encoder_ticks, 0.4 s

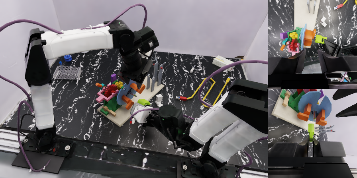R joints 70 76 5 56 27 -49, 196 -64 91, 72 66 -23, 52 -28 81, 12. L joints -57 102 100 -69 -17 -35, 226 5 194, 43 -12 -89, -32 -95 -3, 48. Camera -351 -97 716, 71 13 -69, 18 -98 0
2846,2914,2103,2686,2351,1492,12,1402,3207,3183,1268,1852,1647,48

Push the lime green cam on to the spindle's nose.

2809,2855,2138,2593,2286,1570,0,1402,3207,3183,1268,1852,1647,49
